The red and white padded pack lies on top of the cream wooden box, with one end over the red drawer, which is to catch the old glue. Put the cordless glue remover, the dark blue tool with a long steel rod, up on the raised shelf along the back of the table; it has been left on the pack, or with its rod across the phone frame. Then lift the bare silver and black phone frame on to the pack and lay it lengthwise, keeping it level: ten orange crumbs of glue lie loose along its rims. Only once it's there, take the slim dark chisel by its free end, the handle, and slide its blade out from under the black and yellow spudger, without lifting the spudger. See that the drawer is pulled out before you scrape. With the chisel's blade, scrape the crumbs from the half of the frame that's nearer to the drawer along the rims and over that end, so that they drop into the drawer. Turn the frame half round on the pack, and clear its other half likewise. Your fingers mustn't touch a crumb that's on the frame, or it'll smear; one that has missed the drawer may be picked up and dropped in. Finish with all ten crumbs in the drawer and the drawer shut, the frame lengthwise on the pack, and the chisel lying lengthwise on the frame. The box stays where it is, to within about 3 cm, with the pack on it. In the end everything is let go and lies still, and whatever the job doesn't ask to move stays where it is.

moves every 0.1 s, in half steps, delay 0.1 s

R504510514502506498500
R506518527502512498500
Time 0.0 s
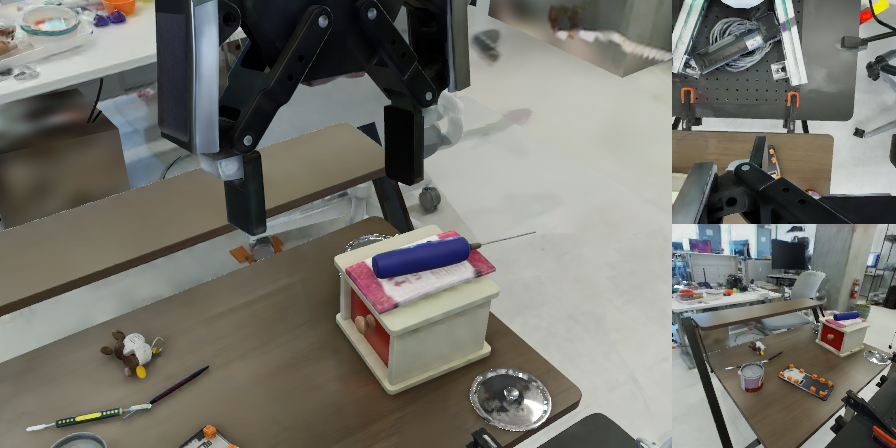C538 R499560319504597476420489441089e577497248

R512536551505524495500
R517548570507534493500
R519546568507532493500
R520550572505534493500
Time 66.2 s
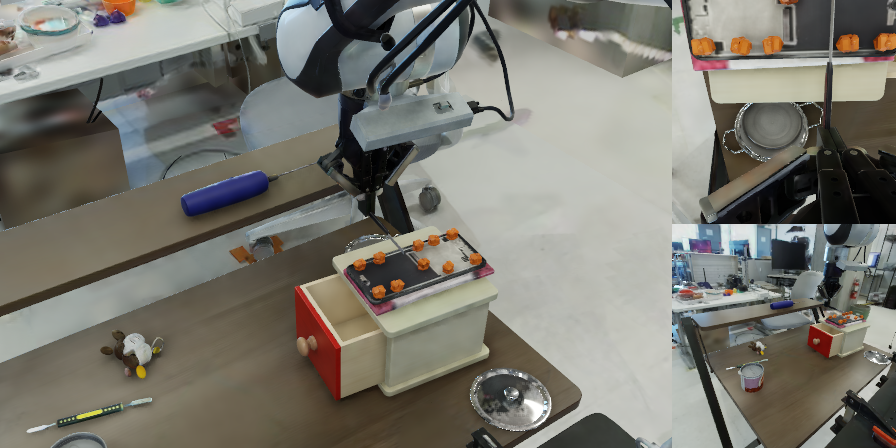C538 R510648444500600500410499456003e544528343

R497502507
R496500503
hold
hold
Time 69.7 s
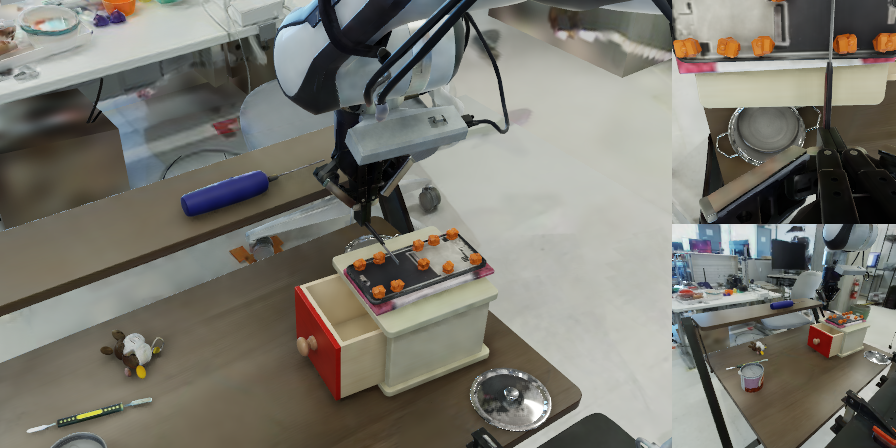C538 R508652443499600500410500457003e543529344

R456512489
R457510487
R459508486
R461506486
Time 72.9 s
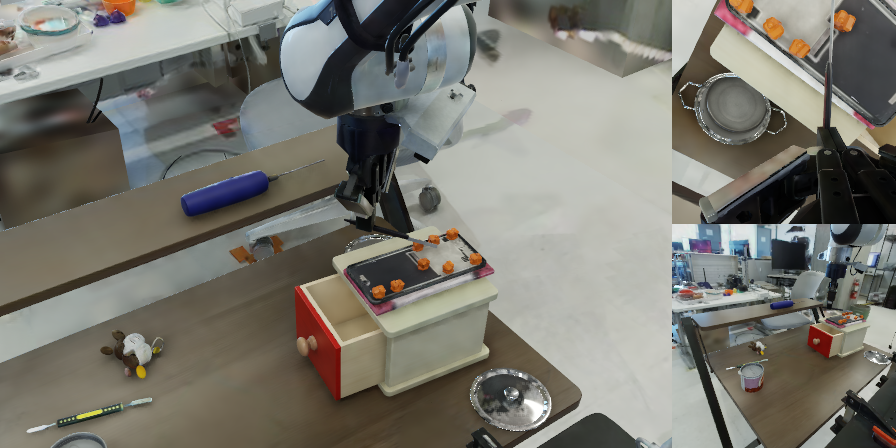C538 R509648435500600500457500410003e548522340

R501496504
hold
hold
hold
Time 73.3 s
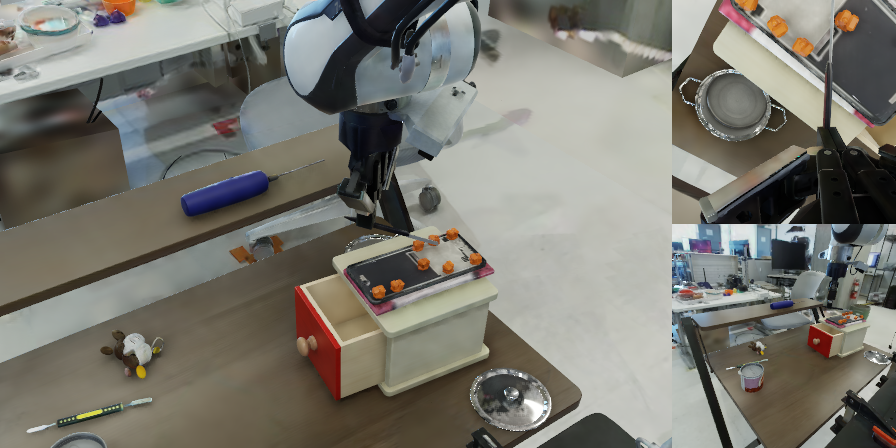C538 R510647436499600500459500409003e549522340

hold
hold
hold
hold
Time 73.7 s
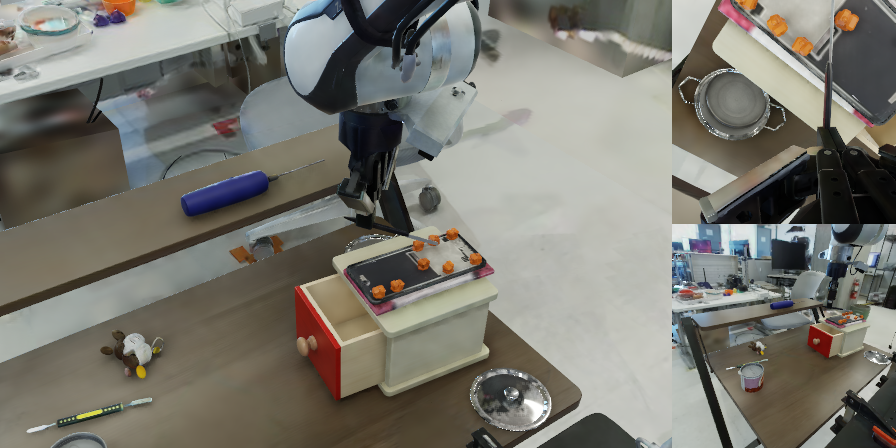C538 R509647436499600500459500409003e549522340

hold
R498512502
R498522500
R498528502
R499534504
R499534506
R501534508
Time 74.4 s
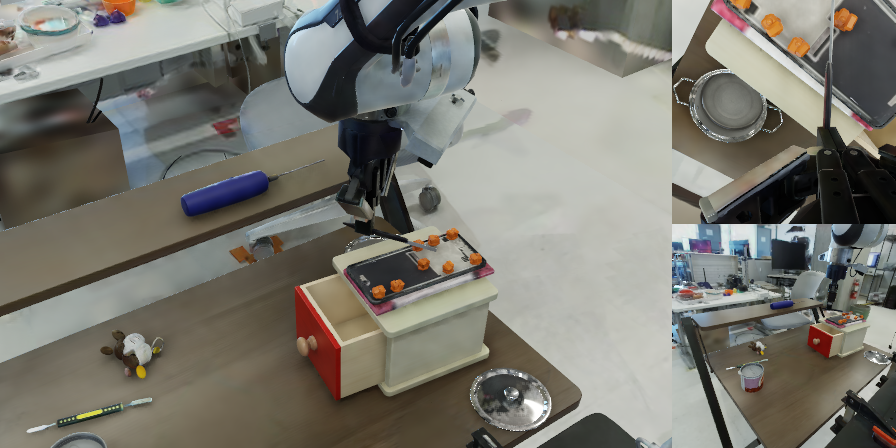C538 R509650435498600500460499409003e549523341

R506526513500516498498
R511520518500530498498
R514514524500542498498
R513510528500550498498
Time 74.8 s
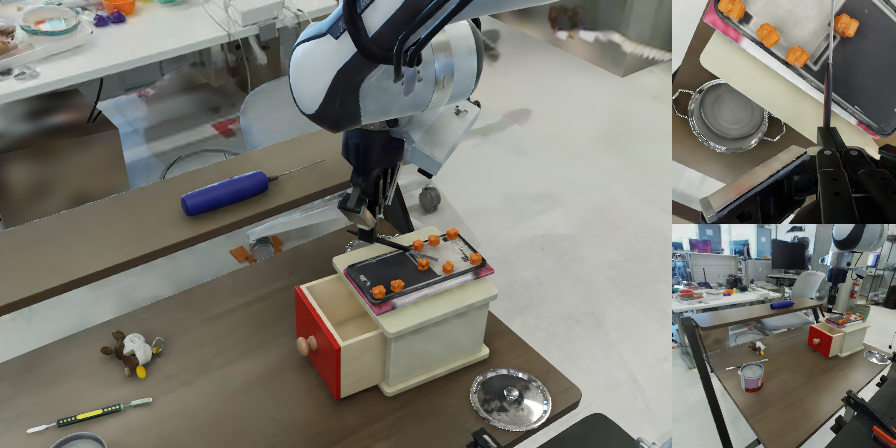C538 R511652435498600500453499412003e549524341

R509508529500554500498
R505506530500558500498
R502508528500558500498
R502508526500558500498
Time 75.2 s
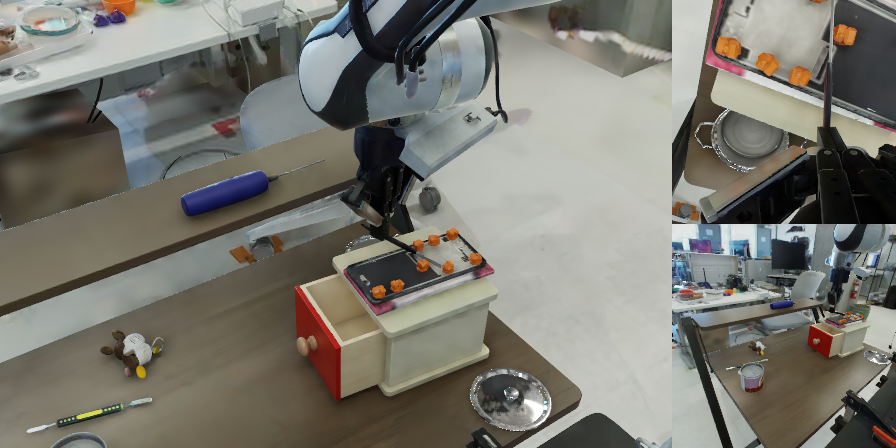C538 R514652437499600500432500426003e549524341

R498508523500558500498
R495508521500560500498
R494506515500548500498
R494504511500534500498
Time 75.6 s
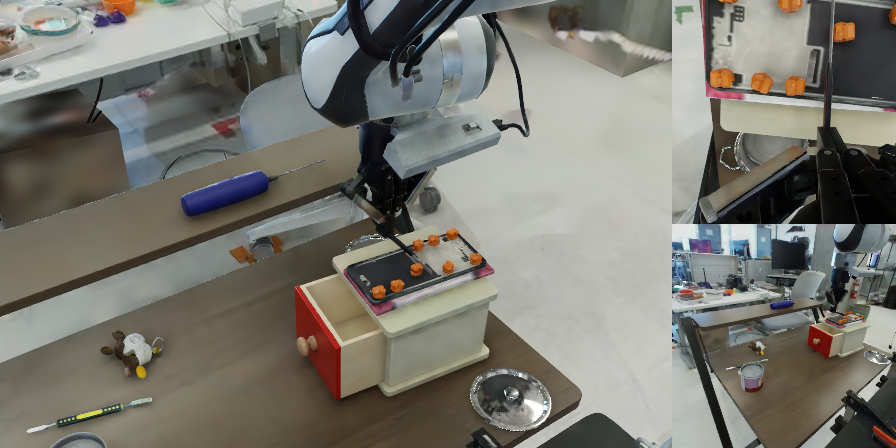C538 R516652438499600501417500445003e547524341

R495504505500520500498
R498502498500510500498
R497502496500506500498
R498502490
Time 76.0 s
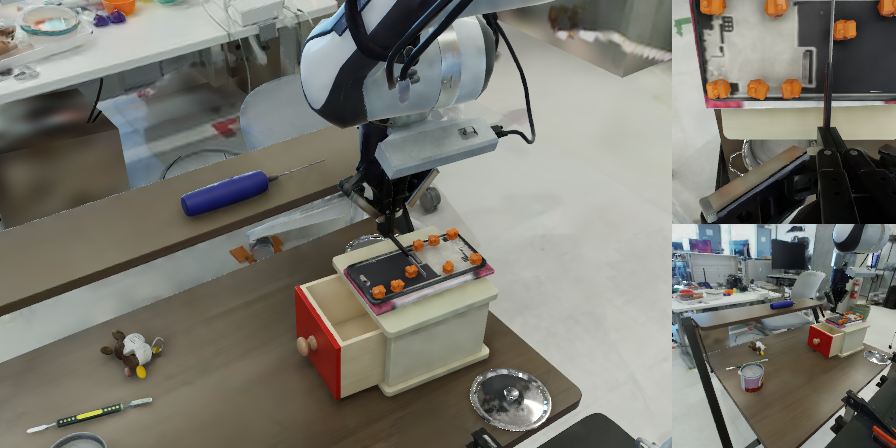C538 R516653438499600501411500455003e546524341

R502502486
R503502483
R502498486
R500496490
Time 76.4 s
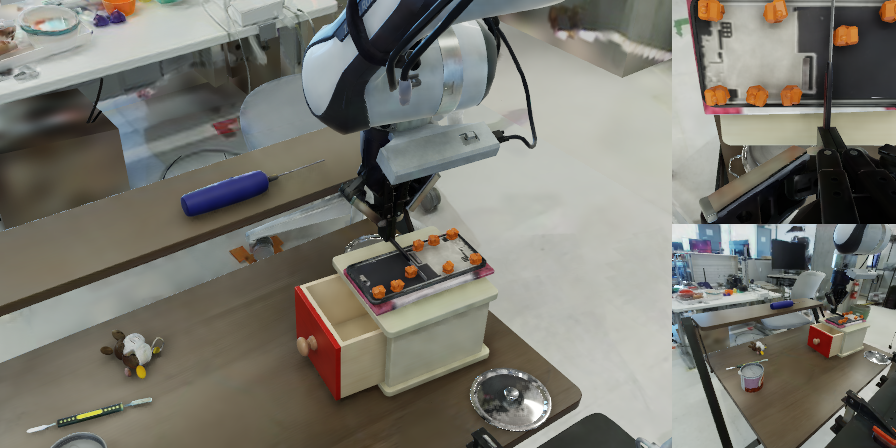C538 R516654437499600501411500455003e546524341

R499494492
R499494494
R497496494
R497498496
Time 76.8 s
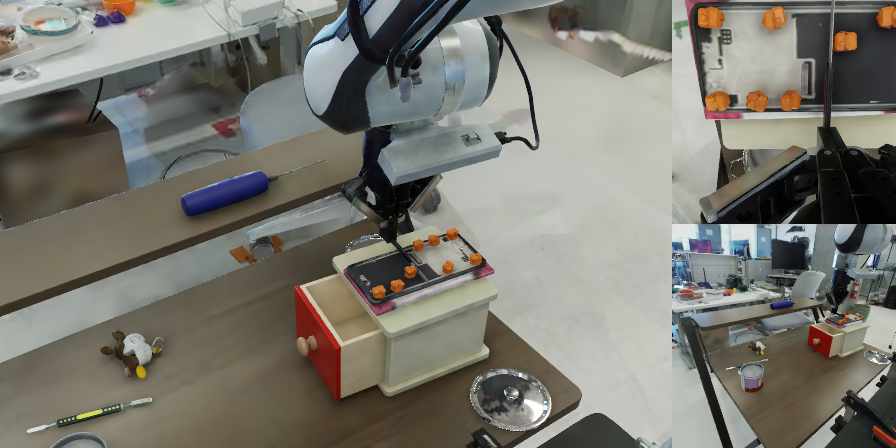C538 R517653436499600501410500456003e546523341

hold
hold
hold
hold
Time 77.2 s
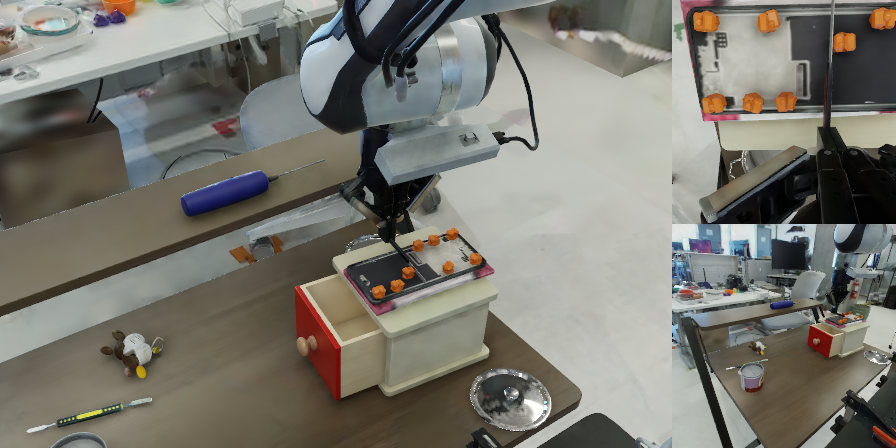C538 R516653436499600501410500457003e545523340

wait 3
R492502499
R484502499
R475502494
R468502491
R466502487
R463502484
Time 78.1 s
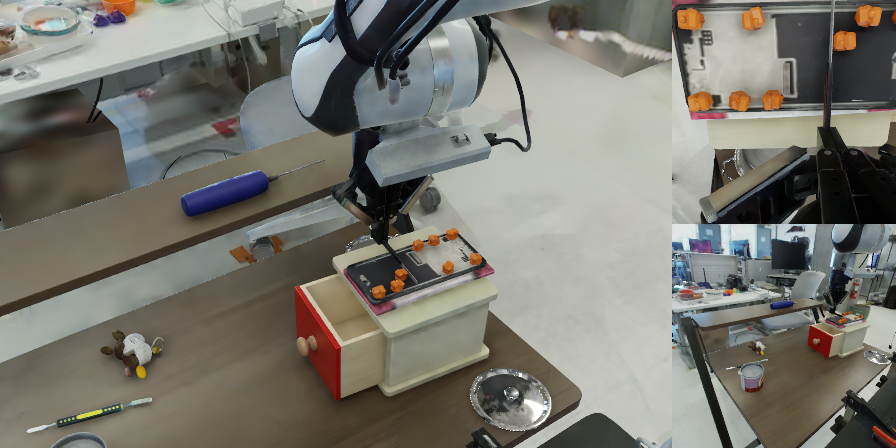C538 R513653435499600501410500457003e544523340

R463502482
R463500482
R465498481
R467496481
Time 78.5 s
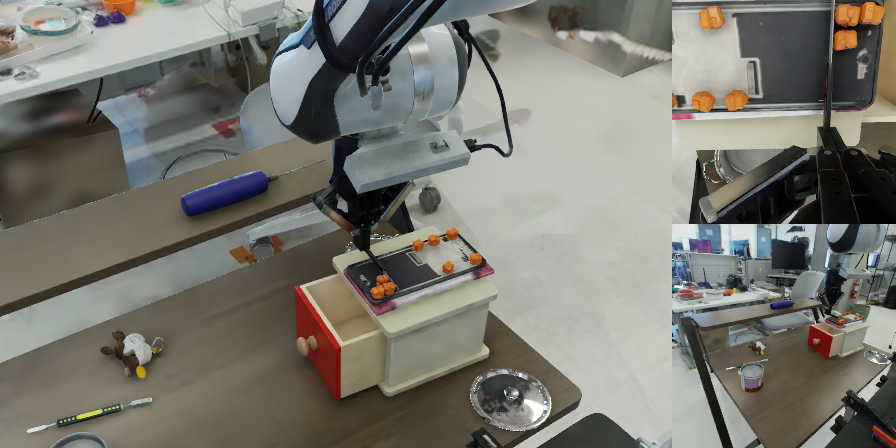C538 R507653432499600500410500457003e542523339

R475496486
R480496487
R482498491
R482498491
